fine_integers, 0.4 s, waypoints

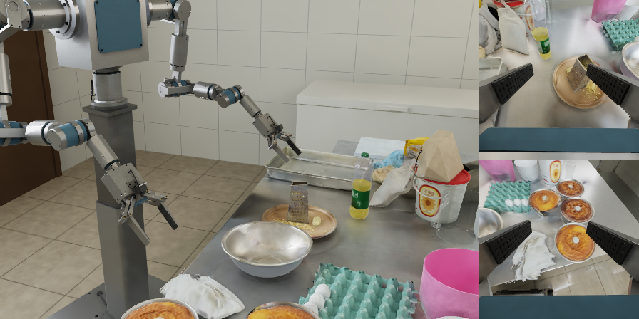R 628 -412 265, 74 -2 -67, -1 -100 1, 93. L 578 397 222, 75 1 -66, 2 -100 0, 92. Base. Camera 1381 -1189 862, -52 78 -34, 83 56 0
62847,-41193,26509,28552,-96,12702,9269,57766,39737,22216,-28541,-253,-12962,9242,0,0,0

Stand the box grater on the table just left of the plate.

62847,-41192,26509,28556,-84,12694,9269,57770,39745,22221,-28542,-251,-12951,9242,1519,-1311,-155
